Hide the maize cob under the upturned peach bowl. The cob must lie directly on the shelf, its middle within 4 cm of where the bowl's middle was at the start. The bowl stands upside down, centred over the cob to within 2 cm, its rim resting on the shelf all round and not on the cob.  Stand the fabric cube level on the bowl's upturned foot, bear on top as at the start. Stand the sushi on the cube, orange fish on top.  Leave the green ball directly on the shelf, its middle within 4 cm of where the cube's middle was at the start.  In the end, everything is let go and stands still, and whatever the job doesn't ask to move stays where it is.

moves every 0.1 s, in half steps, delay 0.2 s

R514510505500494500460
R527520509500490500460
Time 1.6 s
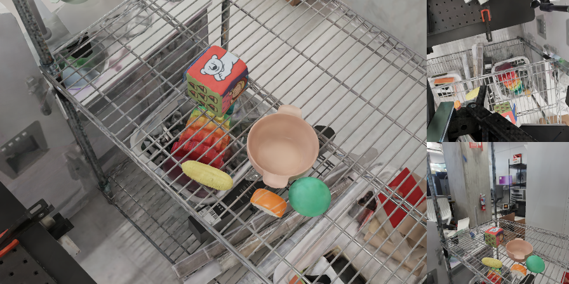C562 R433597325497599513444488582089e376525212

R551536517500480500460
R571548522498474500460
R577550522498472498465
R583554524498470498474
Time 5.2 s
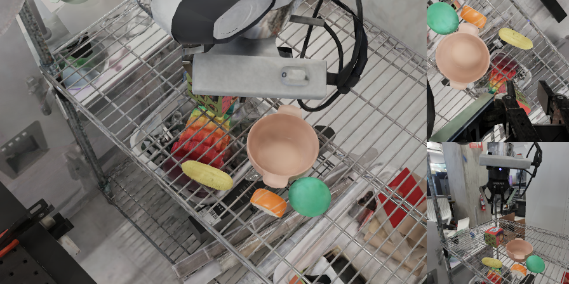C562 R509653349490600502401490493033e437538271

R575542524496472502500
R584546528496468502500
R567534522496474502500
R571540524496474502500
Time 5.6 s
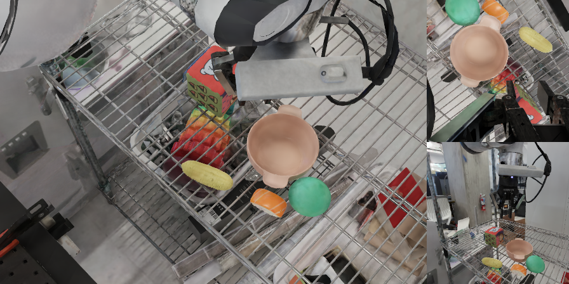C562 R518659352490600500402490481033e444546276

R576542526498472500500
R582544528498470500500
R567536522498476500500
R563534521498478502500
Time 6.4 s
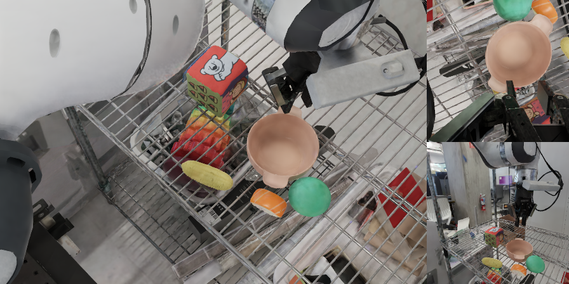C562 R533671357490599497408490462033e455565282

R537514512498486500500
R533512510498488500500
R530510508498488500500
R528508506498488500500
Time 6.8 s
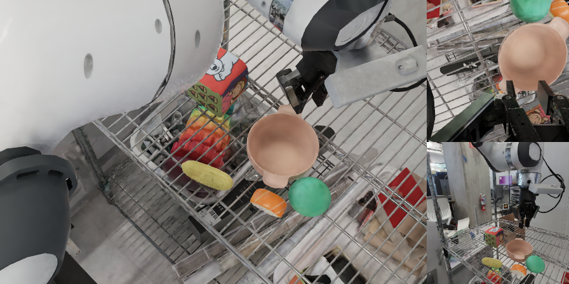C562 R537673359491599496410490457033e458572284

R528508506498488502500
R524506505498490502500
R520504503500494500500
R516502501
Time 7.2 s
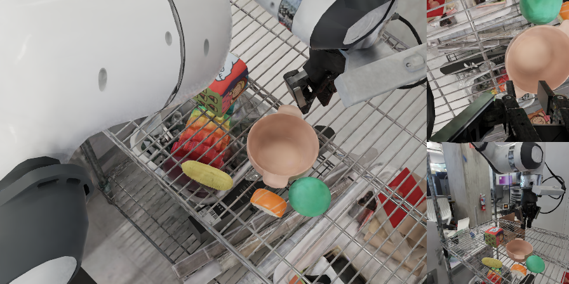C562 R540675360491599495412489454033e459577285

R512498499
R510496501
R510496501
R508498500
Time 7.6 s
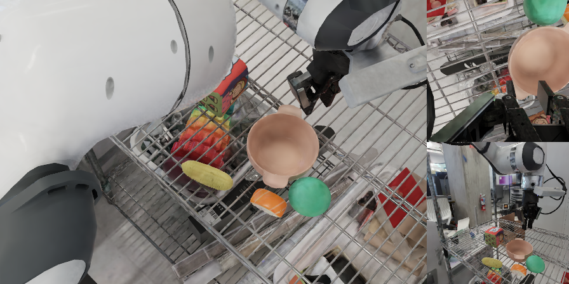C562 R541675360491599495412490453033e460579285

R504500498
hold
hold
hold
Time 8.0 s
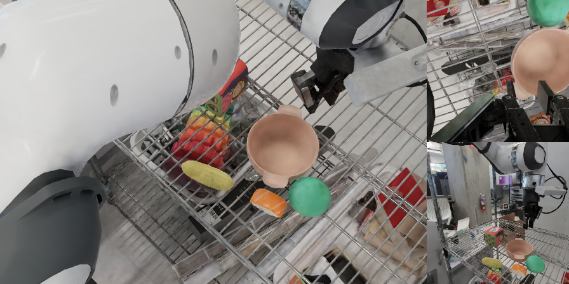C562 R542675360491599495413490452033e460580285

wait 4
R500514498498498500500
R500528496498496500500
R502554496500492500500
R504576496500490500500
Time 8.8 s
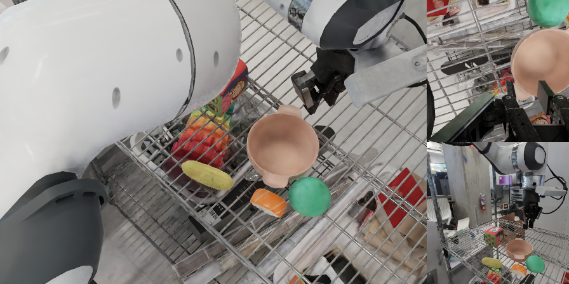C562 R542676359491599495413489452033e460581285

R506584498502492498500
R508584502504494498500
R510562505504496496500
R510548507
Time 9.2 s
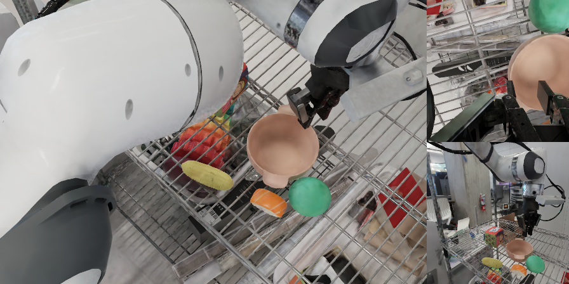C562 R540687358489599492416487448033e461585286

R511538509504500496500
R511532509504500496500
R511532509504500496500
R511526509506500496500
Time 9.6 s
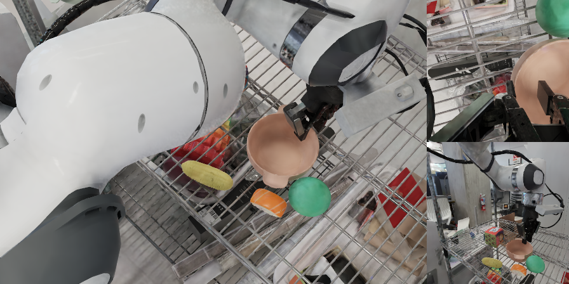C562 R540693357489599492416487447033e462589286

R509524510506500496500
R508522508504500496500
R508520508
R508518508
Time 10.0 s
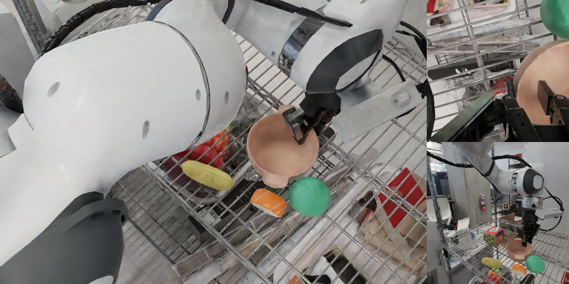C562 R540696357489599492416487447033e462591286

R508516508
R509514510504500496500
R509512510506500496500
R509510510506500496500
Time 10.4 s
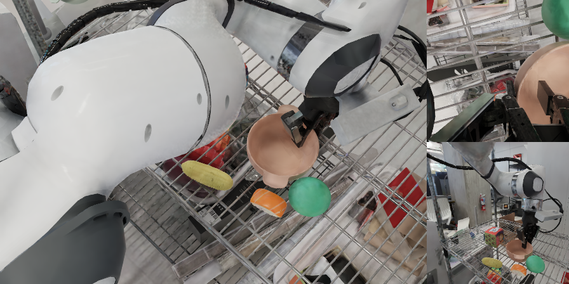C562 R540698357489599492416487447033e462592286

R508510508
R508508506504500498468
R506508506504500498468
R506506506504500498471
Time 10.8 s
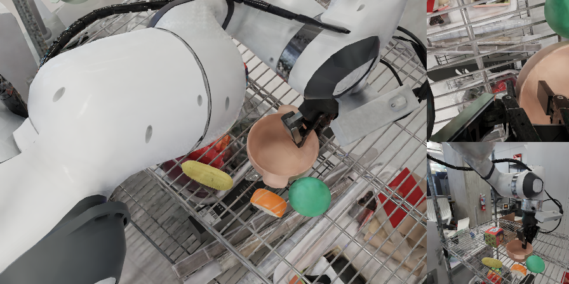C562 R540699357490599493416487447030e462593286

R506506506504500498480
R506506506504500498489
R504504504
R502502504
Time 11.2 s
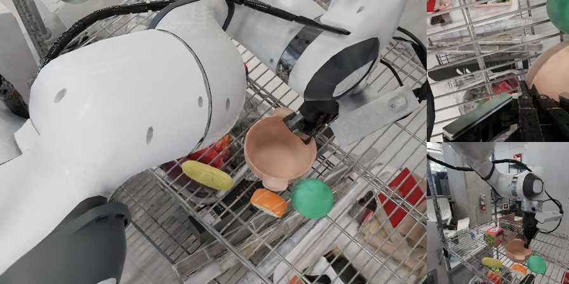C562 R541699358490599493416488447004e462593286

R500504502
hold
hold
hold
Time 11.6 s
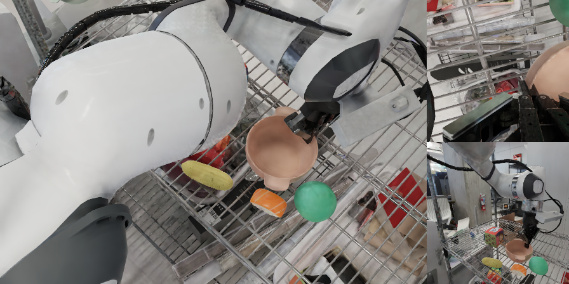C562 R541699358491599494416489447004e462593286

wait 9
R498486500
R498468500
R498428498
R496388494
R493356476498488502497
R484336455496476502497
R475370449492478506497
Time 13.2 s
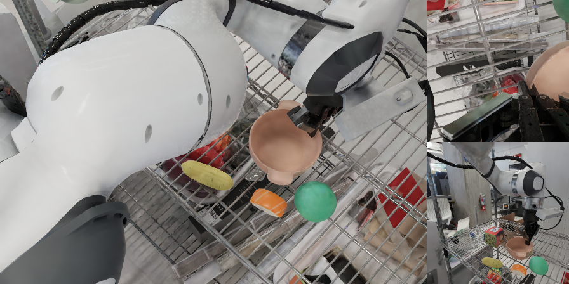C562 R544692360494600497416493446004e462589285

R466404430490470507497
R462438418490462507497
R461464406490452505497
R465474404492448502497
